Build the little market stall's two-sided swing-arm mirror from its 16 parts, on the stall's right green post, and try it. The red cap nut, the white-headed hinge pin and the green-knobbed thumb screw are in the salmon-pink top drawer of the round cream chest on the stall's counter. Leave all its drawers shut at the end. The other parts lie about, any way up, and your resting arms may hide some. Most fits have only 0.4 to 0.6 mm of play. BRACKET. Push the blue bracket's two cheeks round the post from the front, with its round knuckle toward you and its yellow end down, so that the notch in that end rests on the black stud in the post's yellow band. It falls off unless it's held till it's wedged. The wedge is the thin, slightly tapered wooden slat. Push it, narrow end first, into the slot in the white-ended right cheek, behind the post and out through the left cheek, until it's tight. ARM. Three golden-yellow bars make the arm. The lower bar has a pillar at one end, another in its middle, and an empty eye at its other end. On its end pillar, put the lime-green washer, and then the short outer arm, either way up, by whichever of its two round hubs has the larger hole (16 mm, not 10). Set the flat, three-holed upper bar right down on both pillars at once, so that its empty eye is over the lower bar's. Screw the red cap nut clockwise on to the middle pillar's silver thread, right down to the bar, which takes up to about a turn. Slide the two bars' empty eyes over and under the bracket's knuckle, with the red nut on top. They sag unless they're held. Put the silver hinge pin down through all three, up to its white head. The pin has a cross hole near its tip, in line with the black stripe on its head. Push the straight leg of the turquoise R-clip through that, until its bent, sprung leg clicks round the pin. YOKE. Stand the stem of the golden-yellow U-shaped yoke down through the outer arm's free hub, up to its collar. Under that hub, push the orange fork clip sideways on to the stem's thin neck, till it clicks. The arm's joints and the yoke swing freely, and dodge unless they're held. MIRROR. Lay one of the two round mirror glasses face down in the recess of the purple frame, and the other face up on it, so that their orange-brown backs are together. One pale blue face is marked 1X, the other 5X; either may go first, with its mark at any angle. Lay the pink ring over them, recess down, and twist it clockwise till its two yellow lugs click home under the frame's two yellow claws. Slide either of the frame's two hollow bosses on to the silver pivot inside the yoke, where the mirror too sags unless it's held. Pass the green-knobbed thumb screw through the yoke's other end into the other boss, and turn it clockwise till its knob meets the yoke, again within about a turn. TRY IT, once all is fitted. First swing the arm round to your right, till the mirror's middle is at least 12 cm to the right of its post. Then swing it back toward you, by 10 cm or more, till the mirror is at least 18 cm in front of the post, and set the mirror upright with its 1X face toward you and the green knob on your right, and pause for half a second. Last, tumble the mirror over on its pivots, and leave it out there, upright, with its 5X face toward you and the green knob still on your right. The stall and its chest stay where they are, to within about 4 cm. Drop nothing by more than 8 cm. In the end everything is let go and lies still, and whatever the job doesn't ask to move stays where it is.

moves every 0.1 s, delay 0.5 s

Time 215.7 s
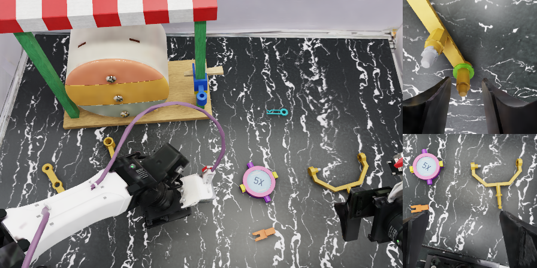C564 R575656297485557581598500518089 L480704301527596504526497404039

L471469533513460500500
L467481536514454499500
L465491538515450498500
L464498540517448497500
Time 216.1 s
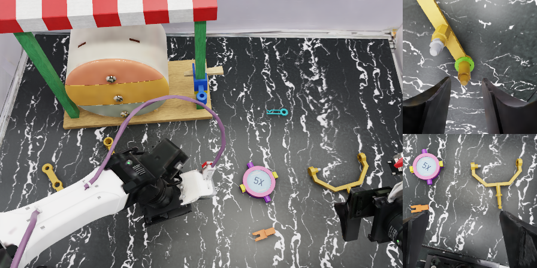C564 R575656297485557581598500518089 L479699302527596506531498405039

L463502540518447497500
L465501541520449496500
L467498543522450495500
L469497541523453494500
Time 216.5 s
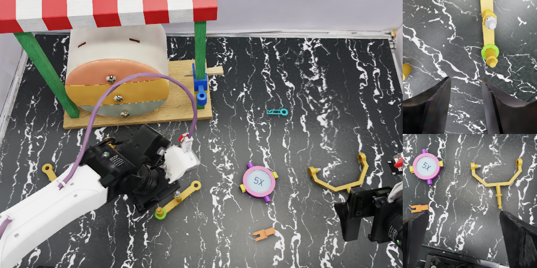C564 R575656297485557581598500518089 L472694311522594525564505423039

L471495540523456493500
L473494538523460493500
L474493536522462493500
L475493533521465494500
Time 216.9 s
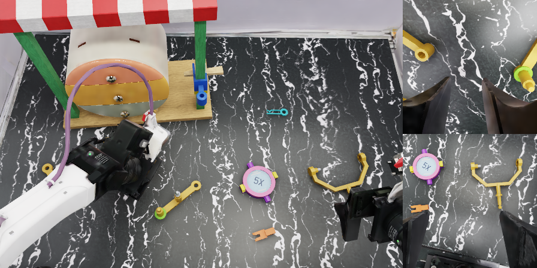C564 R575656297485557581598500518089 L463697319509591539589510455039

L475494531519467495500
L475496529518468496500
L475499527517468496500
L480498520514475498500
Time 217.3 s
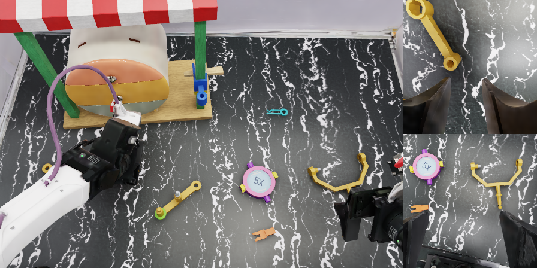C564 R575656297485557581598500518089 L455699329495584555600508496039

L485495515511483499500
L489493511509489500500
L490493509507492501500
L490494507506492502500
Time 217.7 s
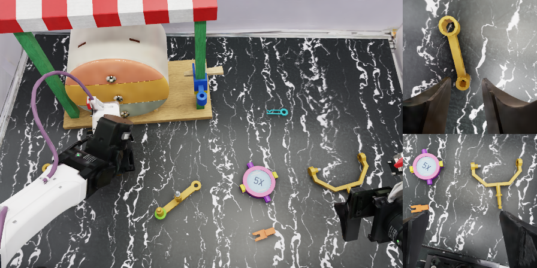C564 R575656297485557581598500518089 L450700336484577561597502523039

L490495506505493502500
L491496505504494502500
L493497503503496502500
L496498501
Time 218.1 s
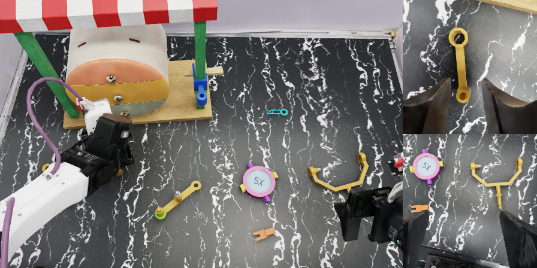C564 R575656297485557581598500518089 L449700338480575563595498532039

hold
hold
hold
hold
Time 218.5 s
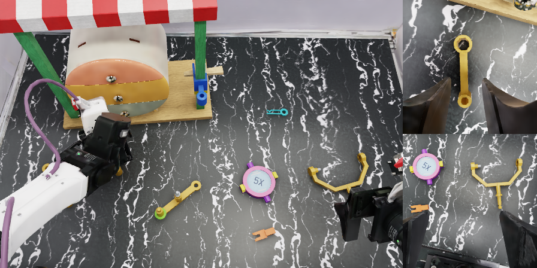C564 R575656297485557581598500518089 L446699340476572565593498537039

hold
hold
hold
hold
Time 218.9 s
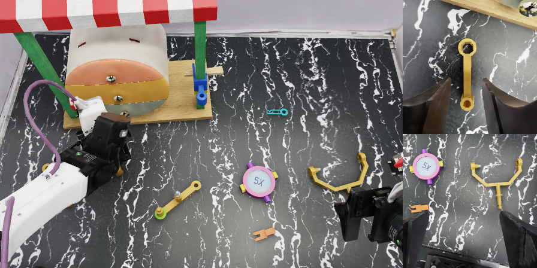C564 R575656297485557581598500518089 L446699340474571565592498538039

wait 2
L500509502
L499516505500502499500
L498520506
L498521508
L498517509
L500513510
L500511508
L500511507
L500511506
L499512506
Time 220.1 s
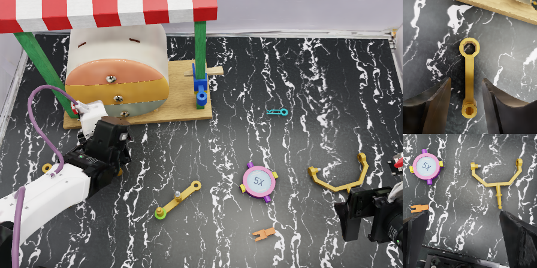C564 R575656297485557581598500518089 L445704341474571565592499538039

L499511505
L499508504
L500505503
L500504503
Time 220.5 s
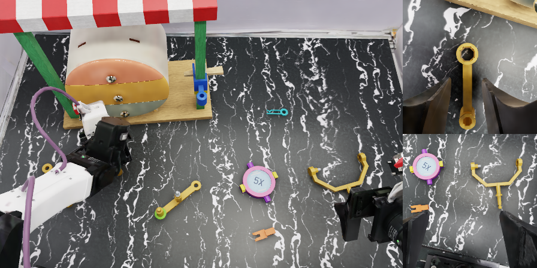C564 R575656297485557581598500518089 L445707342475571566593498538039

L500504502
L500504501
L500503500
hold
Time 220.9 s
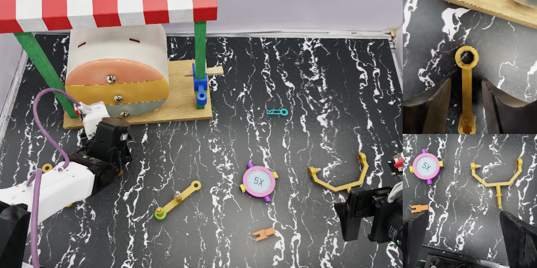C564 R575656297485557581598500518089 L445708343475571566593498538039

hold
hold
hold
L499500500499500501462
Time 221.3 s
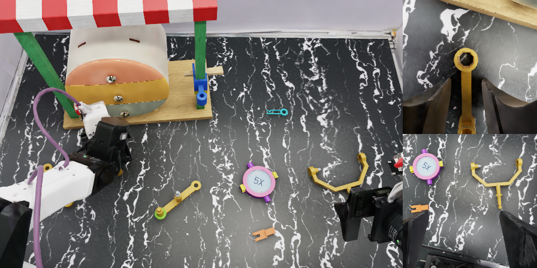C564 R575656297485557581598500518089 L445709343476571566593497537039

L499500500499500500462
L499500500500500500476
L500500500500499500491
L500500500500499500490
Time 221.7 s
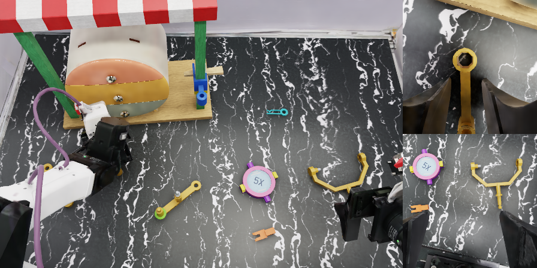C564 R575656297485557581598500518089 L445709343476571566593497537039

L500500500500499500490
hold
hold
hold
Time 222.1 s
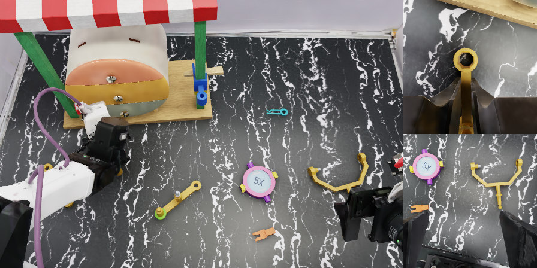C564 R575656297485557581598500518089 L445710343476571566593498536011

hold
L500485500
L500471499
L505462494500504500490
L511454490502507500490
L520458485503513499490
L526468478502518499490
L535477467501525500490
L539483456500529500490
L544487442499536501490
L549486435499540502490
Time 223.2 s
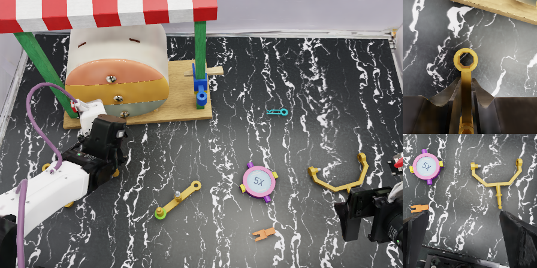C564 R575656297485557581598500518089 L444702340477572565594499535011

L551486432499542502490
L551487430499542502490
L544493435498539503490
L537498439498535503490
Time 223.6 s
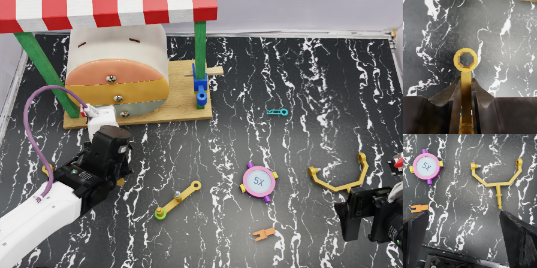C564 R575656297485557581598500518089 L455695329494571570599497511011

L522506458498524503490
L510512475499514503490
L502514489499507502490
L501512495500504501490
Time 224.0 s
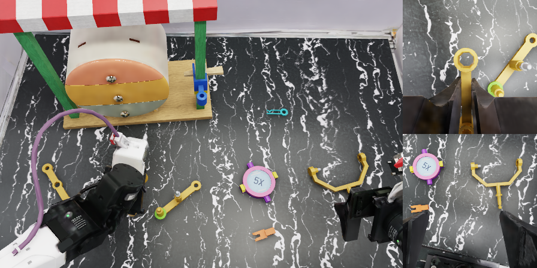C564 R575656297485557581598500518089 L472690308524569568595497469011

L503507498501503499490
L506505500502503498490
L507501501503503497490
L507499501503503497490
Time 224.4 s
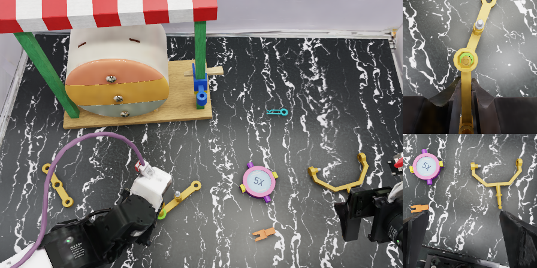C564 R575656297485557581598500518089 L476693298533572561588500452011

L507497501503503497490
L507496501502503497490
L507496501502503497490
L506497500502503497490
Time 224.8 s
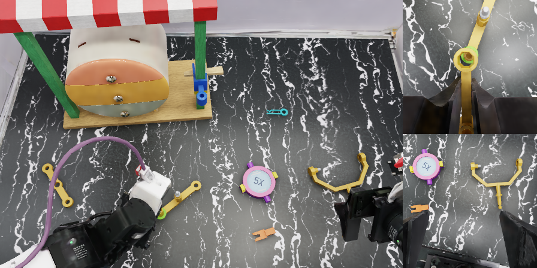C564 R575656297485557581598500518089 L475696297532574560588501452011

L506497500502503498490
L504497499501503498490
L504497499
L503497499
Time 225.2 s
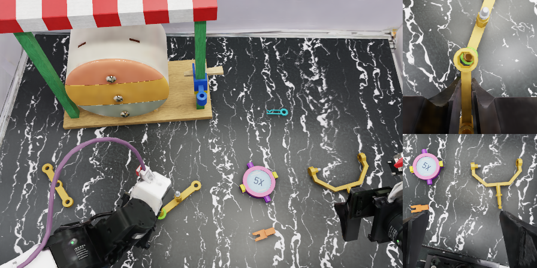C564 R575656297485557581598500518089 L475696297532573560588500452011

hold
hold
hold
hold
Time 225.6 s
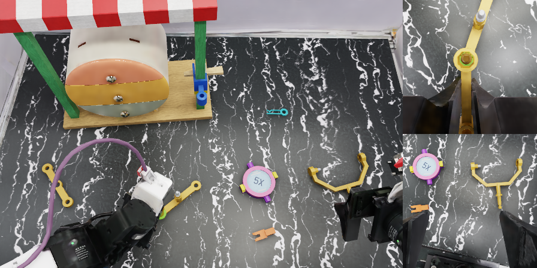C564 R575656297485557581598500518089 L476695297535572560587500450011

hold
L497502501500498500490
L495505501
L494507502500496500490
L495505502500496500490
L497502503500497500490
L498500504501497499490
L498500504501497499490
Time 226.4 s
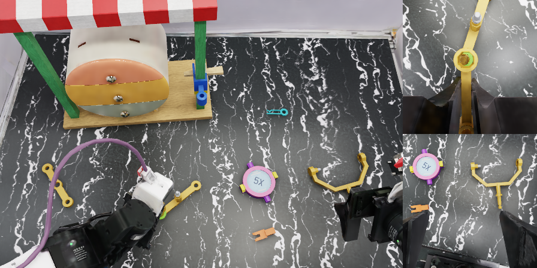C564 R575656297485557581598500518089 L477695297536571560586499449011

L498500503501497500490
L498500503501497500490
L498500503501497500490
L498500503
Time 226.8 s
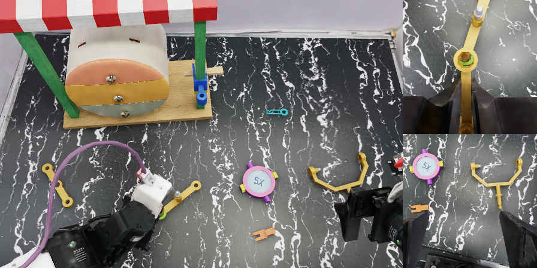C564 R575656297485557581598500518089 L476697297536572560586499449011

L498500502
L498501501
hold
hold
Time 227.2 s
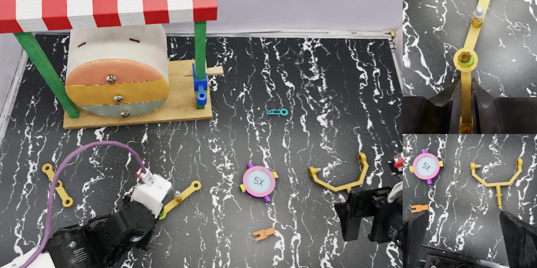C564 R575656297485557581598500518089 L476697297536571560586499450011

hold
hold
hold
L501502500499501500490
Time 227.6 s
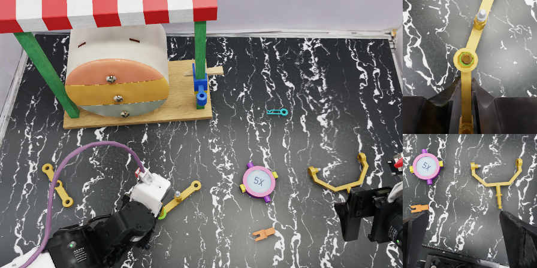C564 R575656297485557581598500518089 L476697298535571561587499451011

L502503500
L502505499
L501506499
L501506499
L502505499
L502504500
L502502500
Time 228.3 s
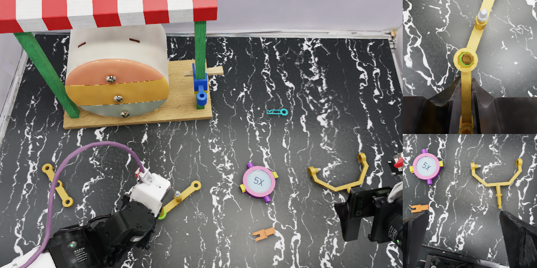C564 R575656297485557581598500518089 L476697298534571562588500452011

L502501500
hold
hold
hold
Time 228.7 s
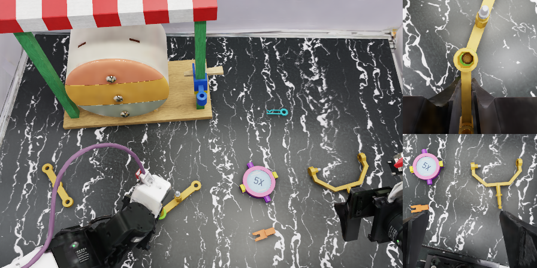C564 R575656297485557581598500518089 L476699297534571561588500452011

hold
hold
L500501499
L499502499
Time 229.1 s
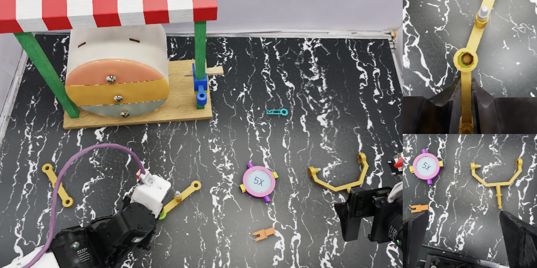C564 R575656297485557581598500518089 L476699298534571562588500452011

L499503499
L499504499
L500504500
L500504500
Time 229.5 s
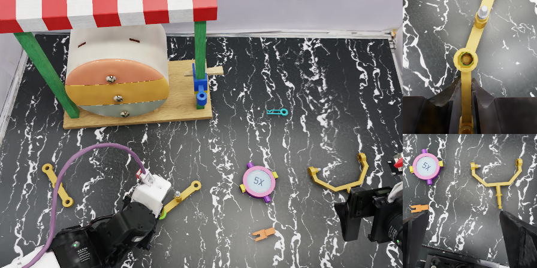C564 R575656297485557581598500518089 L476699298535571561587499451011

L500506500
L499508500
L499509500
L500508500
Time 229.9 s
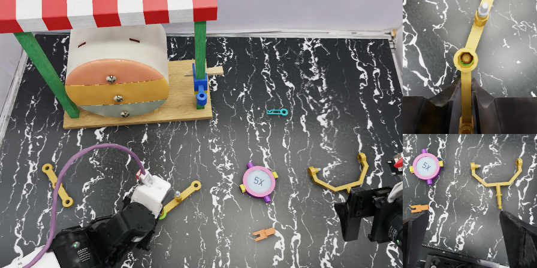C564 R575656297485557581598500518089 L476700297535572561587499451011

L500507500
L500507500
L500507500
L500508500
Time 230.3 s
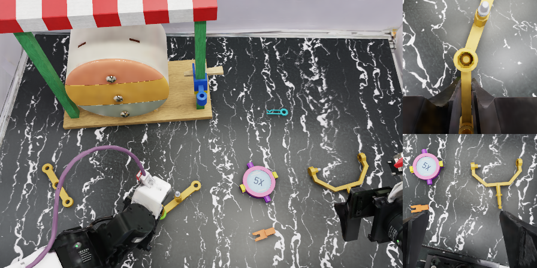C564 R575656297485557581598500518089 L476702297535571561587498451011

L501508500
L501507500
L501504501
L501502501
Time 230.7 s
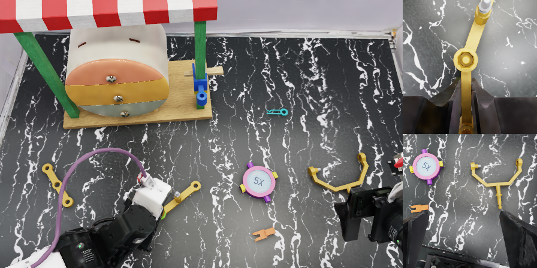C564 R575656297485557581598500518089 L476705297535572560587499451011

hold
hold
hold
hold
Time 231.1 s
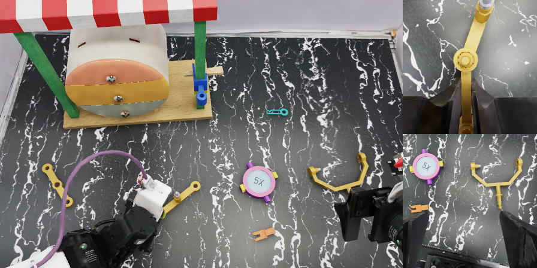C564 R575656297485557581598500518089 L476707297535572560587499451011

L499501499499500501514
L499501498499500501514
L499501498499500501513
hold
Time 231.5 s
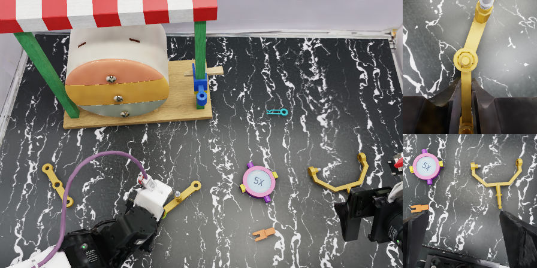C564 R575656297485557581598500518089 L476707298535571561587498451011

L500495498
L500490498
L500486499
L501481500
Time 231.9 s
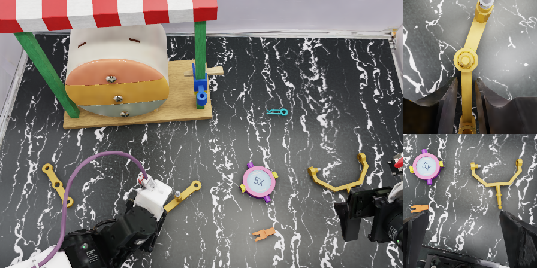C564 R575656297485557581598500518089 L476707298535571561587498451024

L504476502
L504476502
L503472502501499498500
L501468502
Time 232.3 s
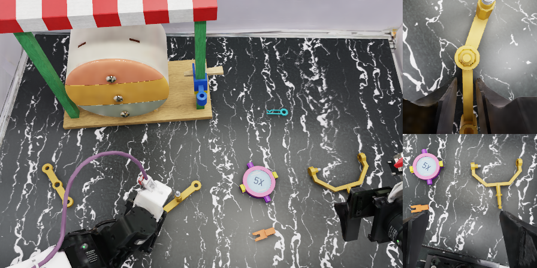C564 R575656297485557581598500518089 L475708297533573560587500451024

L482468507498488499515
L463470512496477500515
L440477515492466501511
L429481514490460502500
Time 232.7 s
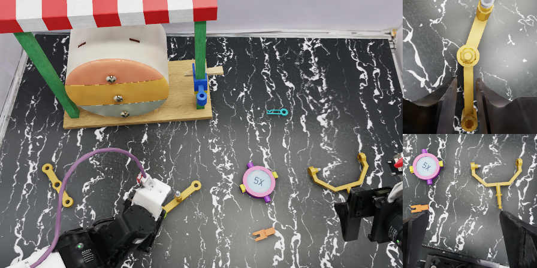C564 R575656297485557581598500518089 L475703297534573560587499451024

L421487513488456502500
L419491512488454501500
L419502512488454499500
L423510511488455498500
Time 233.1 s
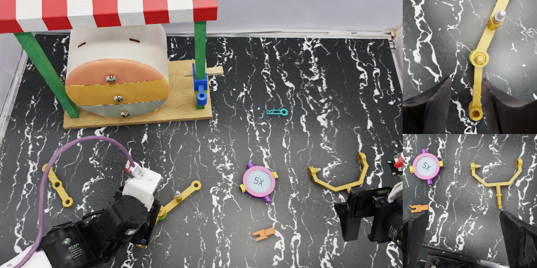C564 R575656297485557581598500518089 L468695301525573563594497466038

L427516513489457495500
L431517516490458494500
L456506517497471495500
L480495518503485497500
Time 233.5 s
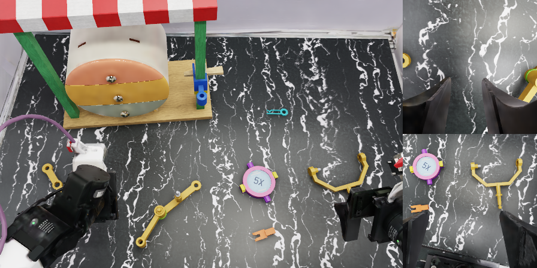C564 R575656297485557581598500518089 L442693309492579561599497516038

L499486517508496498500
L502485514507499499500
L502486512506499499500
L502487511506499499500
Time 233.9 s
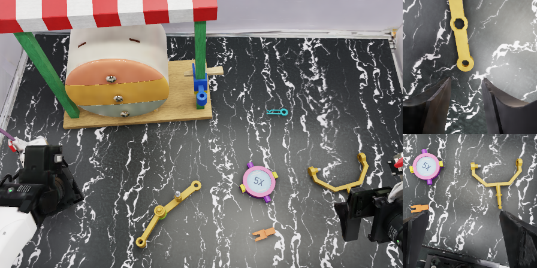C564 R575656297485557581598500518089 L417703310470589534580504560038

L502488509505500500500
L502493505
L501498501
hold
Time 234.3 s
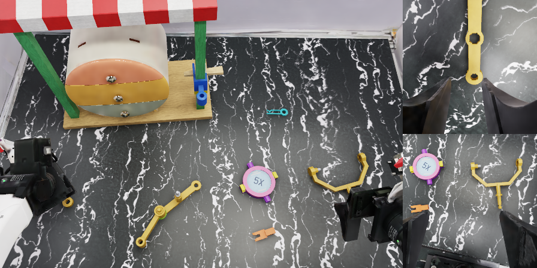C564 R575656297485557581598500518089 L417703312470589535578502562038

hold
hold
L499506500
L497512501
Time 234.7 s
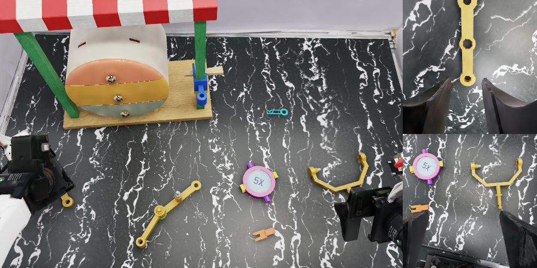C564 R575656297485557581598500518089 L417699315470587540578498562038

L496517502
L496523501
L496527498497500500500
L496528496496500500500
L495525496496500500500
L496520495497500500500
L496518494
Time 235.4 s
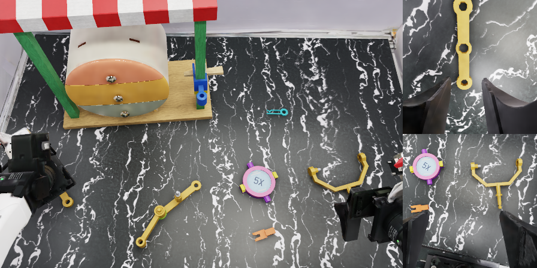C564 R575656297485557581598500518089 L417700317470586542578496562038

L496519493497501500500
L496519492496501500500
L496520491496501500500
L496520491496500500500
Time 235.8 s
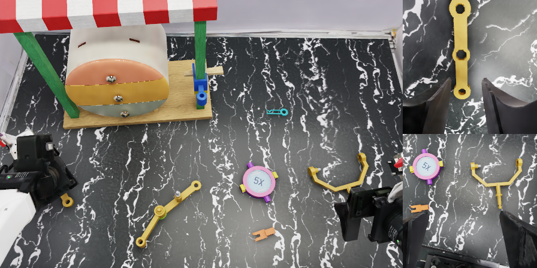C564 R575656297485557581598500518089 L417705318471586541578497563038

L497519491496500501500
L497517490496500501500
L497514490496500501500
L497513490496500501500
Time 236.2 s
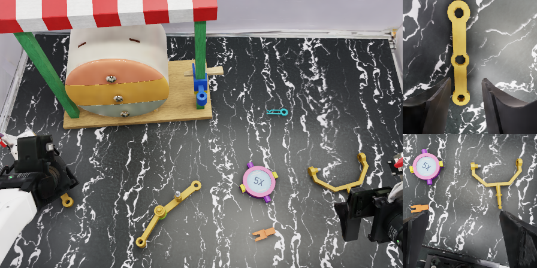C564 R575656297485557581598500518089 L416706319471586542578496562038

L497512489496500500500
L498513489495500500500
L498511489495500500500
L498507493497501500500
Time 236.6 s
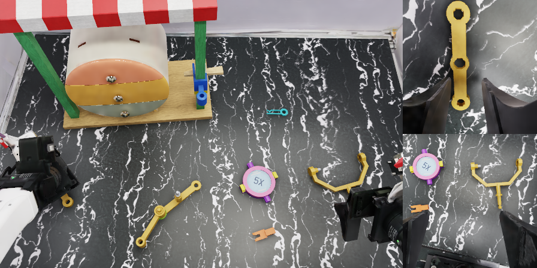C564 R575656297485557581598500518089 L416708320471586542578496562038

L499503497
hold
hold
L501501498
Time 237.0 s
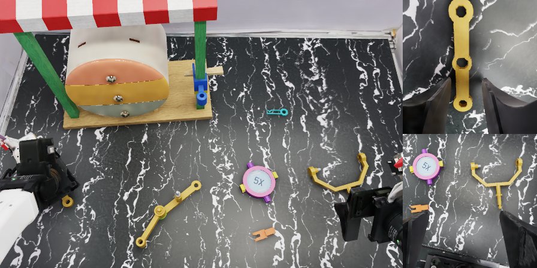C564 R575656297485557581598500518089 L416710318471587540578497563038

L501501498500500500462
L501501498500500500462
L501501498499499500476
L501501498499499499486
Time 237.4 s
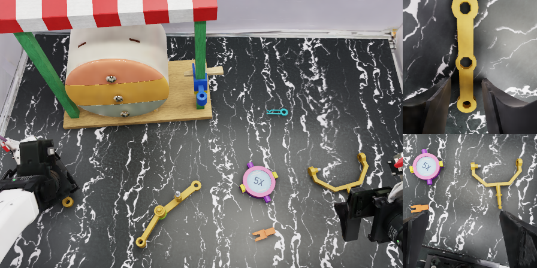C564 R575656297485557581598500518089 L415711317471587540578498562038

L501501498499499499486
L501501499499500499486
L501501499
L501501498
